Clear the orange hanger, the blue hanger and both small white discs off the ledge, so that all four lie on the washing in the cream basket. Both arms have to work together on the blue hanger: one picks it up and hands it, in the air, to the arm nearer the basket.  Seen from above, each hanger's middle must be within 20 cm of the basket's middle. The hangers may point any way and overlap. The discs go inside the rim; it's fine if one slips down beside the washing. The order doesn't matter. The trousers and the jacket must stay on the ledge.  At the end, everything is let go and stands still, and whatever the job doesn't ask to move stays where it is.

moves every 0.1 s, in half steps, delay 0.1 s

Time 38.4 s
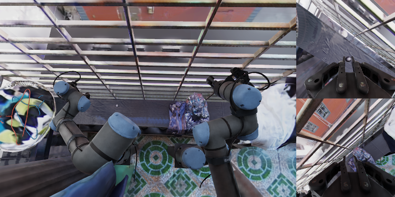C575 R572696321500589546573532440030 L376774320500600500581500559022

L238454484500446500490
L245462461500448500490
L260472444500450500490
L283480432500454500490
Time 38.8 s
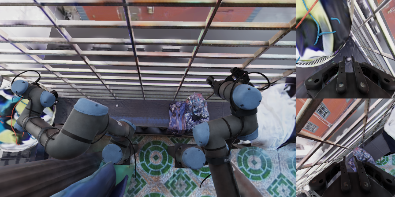C575 R572696321500589546573532440030 L329766317500600500557500582022

L312488425500458500490
L348494428500466500490
L387498439500474500490
L434500459500484500490
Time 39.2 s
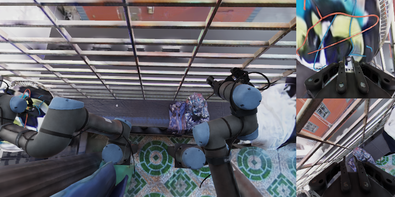C575 R572696321500589546573532440030 L297764305500600500535500593022

L470500480500492500490
L492502493
hold
hold
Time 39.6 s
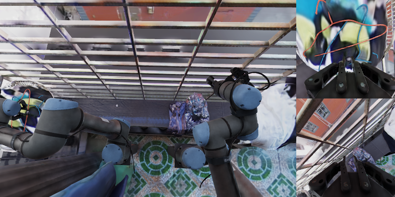C575 R572696321500589546573532440030 L291764301500600500531500595022

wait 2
L500512500
L500524500
L500534500
L502536501
L502534501
L503530499
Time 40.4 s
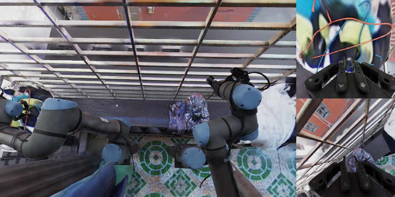C575 R572696321500589546573532440030 L290769301500600500531500595022

L503524499
L503520499
L502514501498500499518
L502510501498500499518
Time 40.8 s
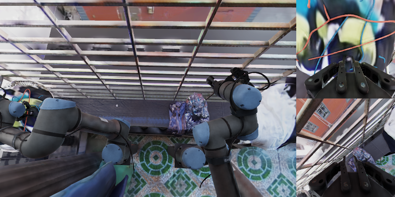C575 R572696321500589546573532440030 L290773301500600500531500595022

L502504501500500500518
L502502501501500498512
L502498501
L503496499
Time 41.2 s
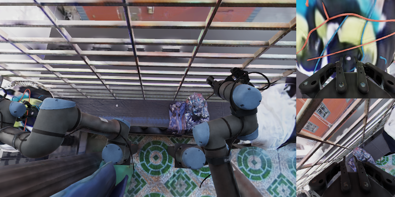C575 R572696321500589546573532440030 L290774301500600500530500595040

L500484500
L500474500
L499464502
L500464500
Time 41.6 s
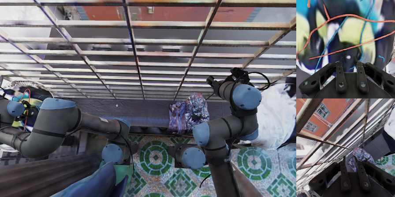C575 R572696321500589546573532440030 L291771301501600500530500595040

L500462500
L500464500
L500472500
L499484502
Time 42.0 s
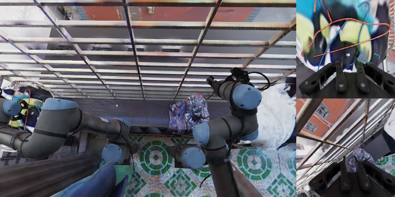C575 R572696321500589546573532440030 L291765301501600500530500595040

L500494500
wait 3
L512500512
L549504543501504503500
L607512586502506501500
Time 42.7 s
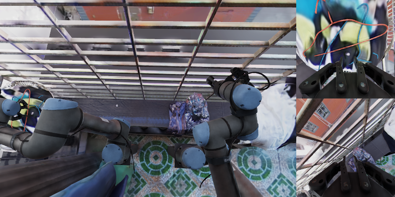C575 R572696321500589546573532440030 L292764302501600500531500595040

L669520619500510500500
L724528633500512500500
L770536629500514500500
L686526578500510500500
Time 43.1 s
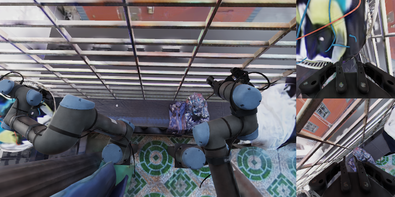C575 R572696321500589546573532440030 L323768322500600500537500593040

L703530560500510500500
L738540541500512500500
L717536533500510500500
L709538506500510500500
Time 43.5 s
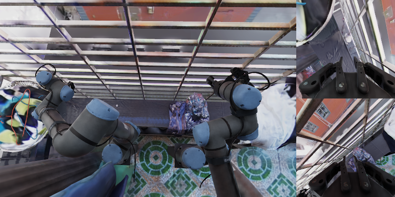C575 R572696321500589546573532440030 L364774334500600500543500590040

L721546483500512500500
L703542482500512500500
L673540464502510501500
L665542448502508501500
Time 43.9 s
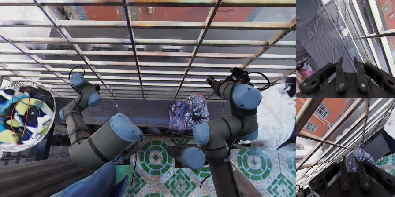C575 R572696321500589546573532440030 L399781332500600500549500587040

L704554424500510500500
L646540432500508500500
L587526454
L539512476
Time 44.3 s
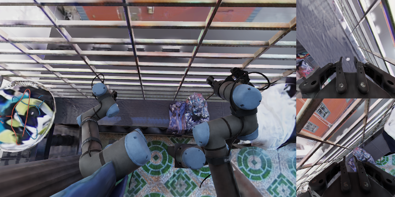C575 R572696321500589546573532440030 L428789321500600500554500584040

L510504494
hold
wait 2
L501514498
L500526500
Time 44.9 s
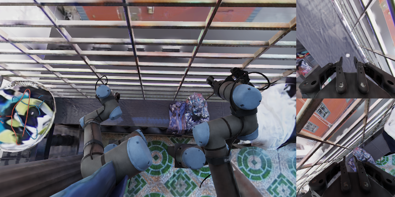C575 R572696321500589546573532440030 L431790319500600500554500584040

L500534500
L500530500
L501528498
L500522500
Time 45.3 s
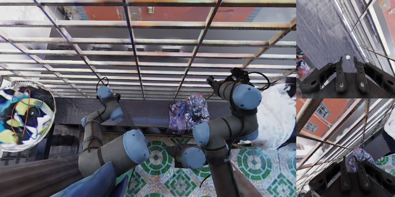C575 R572696321500589546573532440030 L431795319500600500554500584040

L500520500
L500518500
L501514498500500500495
L500508500500500500495
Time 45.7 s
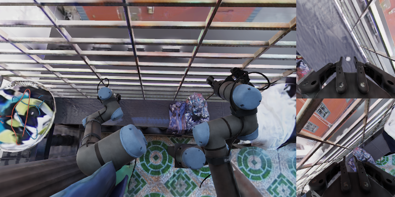C575 R572696321500589546573532440030 L431799319500600500554500584040

L500502500500500500490
L500502500500500500495
L500500500500500500465
L500500500500500500470
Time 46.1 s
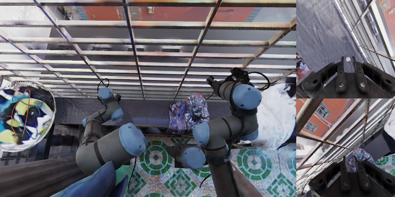C575 R572696321500589546573532440030 L431800319500600500554500584031

L500500500500500500471
L500500500500500500480
L500488500500500500480
L500476500500500500480
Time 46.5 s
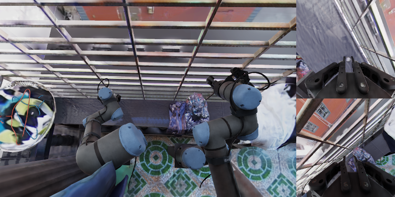C575 R572696321500589546573532440030 L431799319500600500554500584020

L499466502
L499466502
L499466502
L499476502
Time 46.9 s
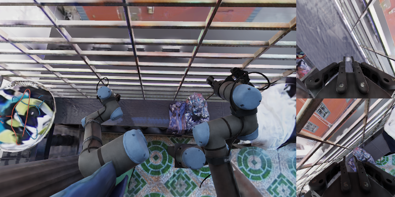C575 R572696321500589546573532440030 L431794319500600500554500584020

L498488503
hold
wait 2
L488496509
L455486525500492500490
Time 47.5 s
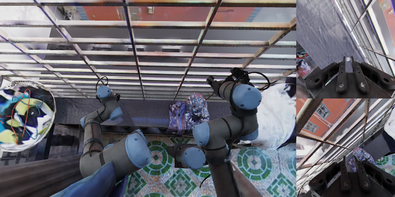C575 R572696321500589546573532440030 L431792319500600500554500584020

L405472549500482500490
L347458564500472500490
L297448567500464500490
L252442552498458499490
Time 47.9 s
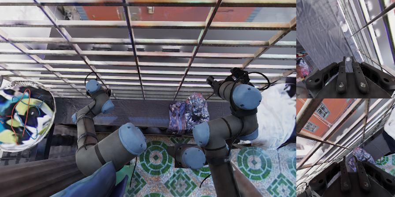C575 R572696321500589546573532440030 L412787327500600500544500590020

L218440528498454499490
L194440493500452500490
L301462484500470500490
L300464458500468500490
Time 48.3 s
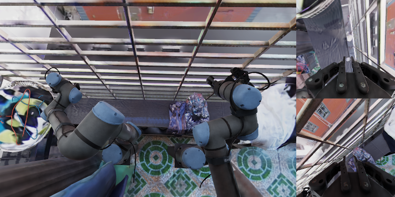C575 R572696321500589546573532440030 L363776332500600500517500599020

L286462431500466500490
L302464435500470500490
L328472421500474500490
L336474404500474500490
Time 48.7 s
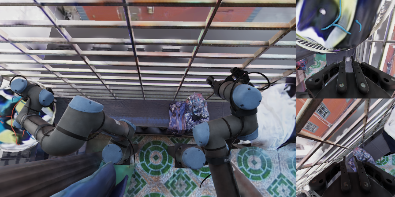C575 R572696321500589546573532440030 L329770322500600500499500600020

L294466369500464500490
L352476388501474498490
L409488426501484498490
L462496466500494500490
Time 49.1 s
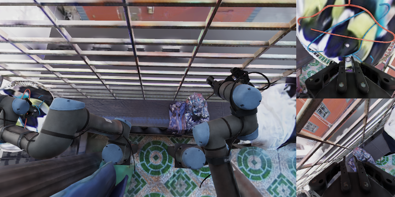C575 R572696321500589546573532440030 L299765302500600500481500598020

L491500492
hold
hold
hold
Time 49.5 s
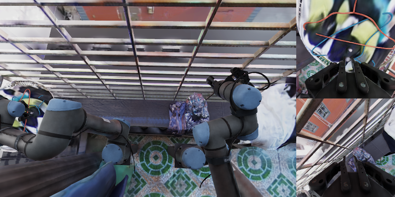C575 R572696321500589546573532440030 L296765300500600500480500598020

hold
L473498498
L413494491
L360494481
L370498477
L432502486
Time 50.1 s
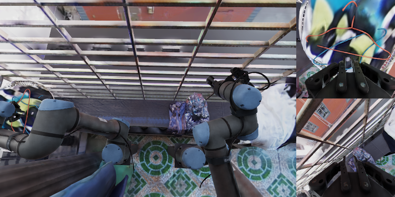C575 R572696321500589546573532440030 L281763298500600500480500598020

L482502494
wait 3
L501512498
L501524498
L500536500
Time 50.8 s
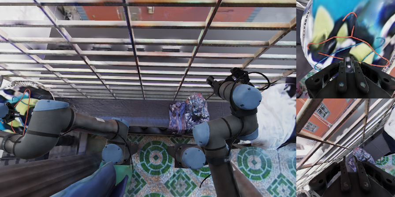C575 R572696321500589546573532440030 L275764297500600500480500598020

L500536500
L500536500
L501530498
L500526500
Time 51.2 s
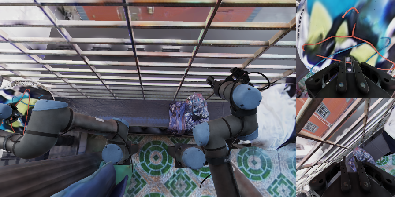C575 R572696321500589546573532440030 L275770297500600500480500598020

L500520500
L500514500500498500520
L501508498500498500520
L501504498500498500520
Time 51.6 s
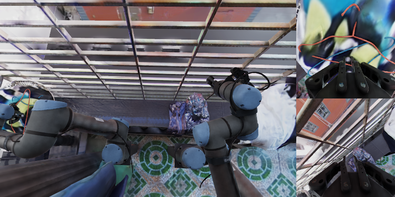C575 R572696321500589546573532440030 L275773297500600500479500598023

L500504500500500500513
L500500500
L500498500
L500486500
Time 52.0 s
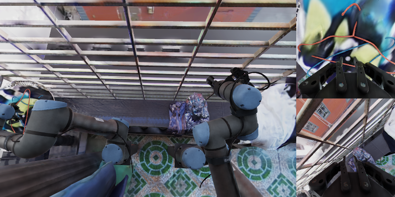C575 R572696321500589546573532440030 L275774297500600500479500598040

L500474500
L498462499
L498460499
L498462499
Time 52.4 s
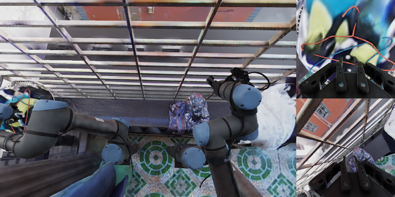C575 R572696321500589546573532440030 L275770297500600500479500598040

L500462500
L500470500
L498480499
L497492501
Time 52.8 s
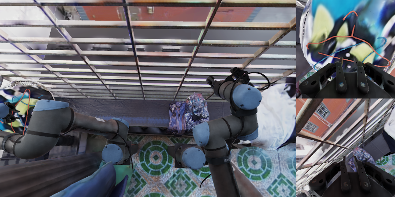C575 R572696321500589546573532440030 L276765297500600500479500598040

L498496499
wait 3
L518450520
L558364552
L580326565
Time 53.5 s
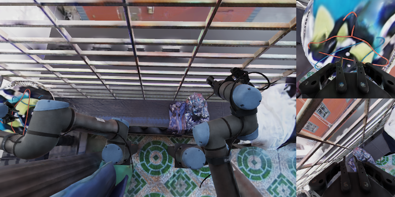C575 R572696321500589546573532440030 L277759299500600500479500598040

L555382544
L520464514
hold
hold
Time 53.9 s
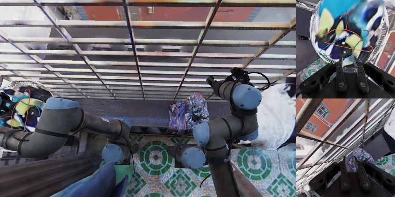C575 R572696321500589546573532440030 L286741305500600500479500598040

hold
hold
hold
hold
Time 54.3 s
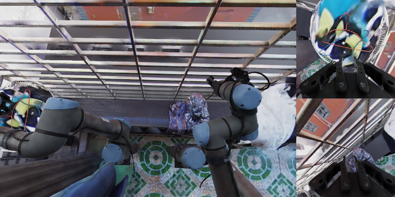C575 R572696321500589546573532440030 L286741305500600500479500598040

hold
hold
hold
hold
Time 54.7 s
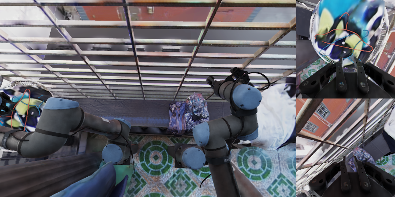C575 R572696321500589546573532440030 L286741305500600500479500598040

hold
hold
hold
hold
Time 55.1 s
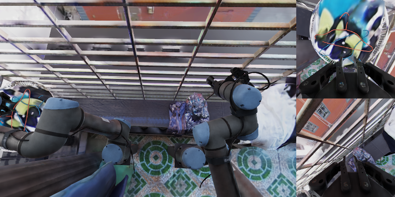C575 R572696321500589546573532440030 L286741305500600500479500598040

done
